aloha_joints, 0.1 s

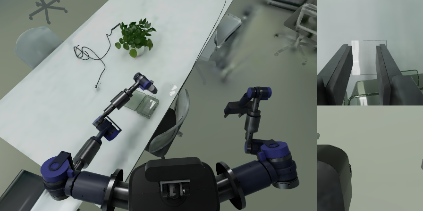R joints 119 -69 -68 -106 13 139 -3, 421 -470 117, 2 -1 -100, -1 -100 1, 90. L joints 27 93 -46 -45 -36 76 -9, 696 75 72, 27 -23 -93, -63 -78 1, 20. Camera -91 33 1286, 47 0 -88, -5 -100 -2
[0.467, 1.618, -0.797, -0.781, -0.636, 1.325, -0.157, 0.22, 2.069, -1.201, -1.190, -1.842, 0.224, 2.418, -0.058, 0.99]

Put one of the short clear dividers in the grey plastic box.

[0.467, 1.628, -0.791, -0.744, -0.635, 1.297, -0.142, 0.21, 2.064, -1.198, -1.188, -1.842, 0.225, 2.417, -0.060, 0.99]
